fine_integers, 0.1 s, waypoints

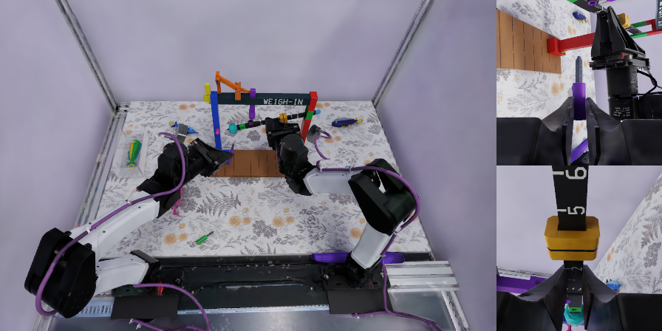R 438 -67 226, 100 2 0, 1 -26 -97, 16. L 303 73 227, 77 -59 -24, -7 -44 89, 12. Camera -199 42 899, 57 -4 -82, -3 -100 2
43815,-6701,22554,-14023,10578,-13869,1593,30311,7322,22717,18482,4848,9194,1245

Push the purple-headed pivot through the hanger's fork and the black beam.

43816,-6700,22649,-14053,10538,-13826,0,33060,4309,24426,15799,6926,8893,0
